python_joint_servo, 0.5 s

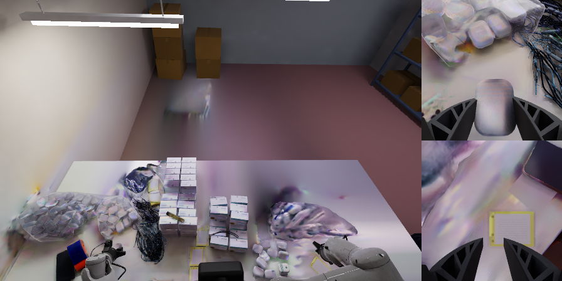R joints 68 -27 -135 -96 156 11 -11, 236 -593 121, 17 -20 -96, -76 -65 0, 25. L joints 108 -70 -134 -95 15 47 -53, 311 534 72, 56 6 -83, 10 -100 0, 45. Camera -68 49 1320, 70 -4 -71, -3 -100 3
right.servo_j([1.190, -0.480, -2.349, -1.684, 2.722, 0.188, -0.188])
right.gripper.move(0.025)
left.servo_j([1.885, -1.220, -2.343, -1.660, 0.256, 0.829, -0.932])
left.gripper.move(0.045)

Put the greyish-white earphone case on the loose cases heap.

right.gripper.move(0.024)
left.servo_j([2.036, -1.140, -2.295, -1.763, 0.212, 0.681, -1.139])
left.gripper.move(0.000)
